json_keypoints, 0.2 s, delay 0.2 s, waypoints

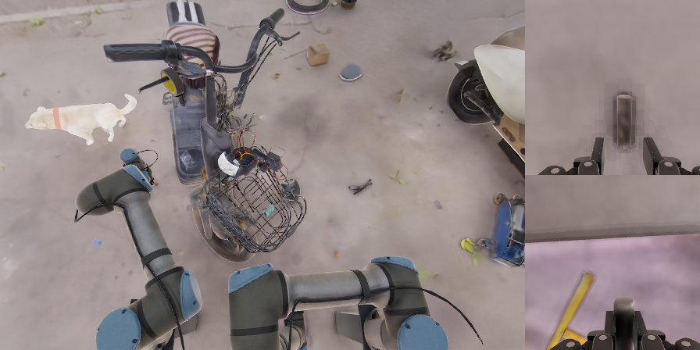R 93 11 109, 3 -2 -100, 11 -99 3, 17. L 704 676 46, -1 0 -100, 89 45 0, 37. Camera 77 21 1467, 43 1 -90, 2 -100 0
{"right": {"points": [90.2, 14.0, 229.1, 91.2, 29.6, 108.7, 95.3, -7.1, 109.6]}, "left": {"points": [704.6, 676.2, 166.1, 729.2, 689.4, 46.0, 678.7, 663.6, 46.2]}}

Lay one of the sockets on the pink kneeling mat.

{"right": {"points": [96.7, -14.4, 191.6, 95.7, -4.5, 71.6, 98.6, -24.3, 71.6]}, "left": {"points": [704.7, 675.8, 166.0, 728.9, 689.3, 45.9, 679.0, 662.9, 46.1]}}
